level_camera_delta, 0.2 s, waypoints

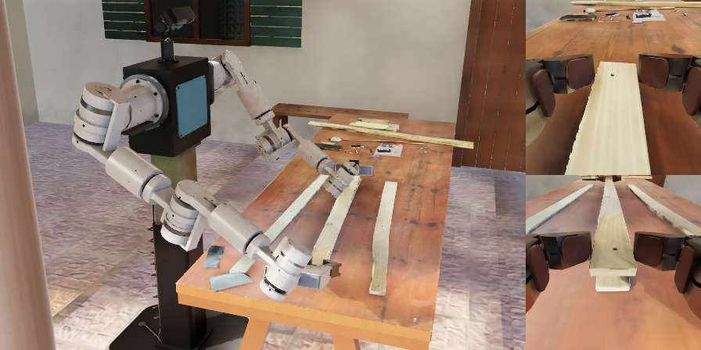R 161 846 1532, 31 34 89, 94 3 -34, 22. L 408 848 2373, 18 35 92, 98 3 -21, 23. Camera 888, 0 34 94, 100 0 0

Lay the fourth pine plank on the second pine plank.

R499496500500500500542 L500494499500500500544
